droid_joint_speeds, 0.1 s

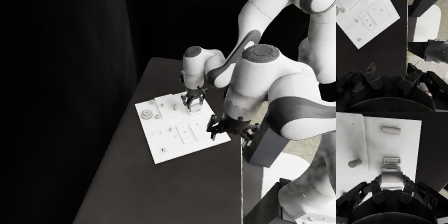R joints 13 18 5 -130 -5 142 32, 482 -102 64, -11 -6 -99, -81 -57 12, 55. L joints 0 -41 1 -154 0 113 45, 329 251 306, 0 -1 -100, -100 -1 0, 85. Camera 407 676 890, 18 -63 -75, -96 -27 0

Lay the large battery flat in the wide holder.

[0.00, 0.04, 0.00, 0.02, -0.01, 0.02, 0.01, 0.82, 0.00, 0.00, 0.00, 0.00, 0.00, 0.00, 0.00, 0.00]
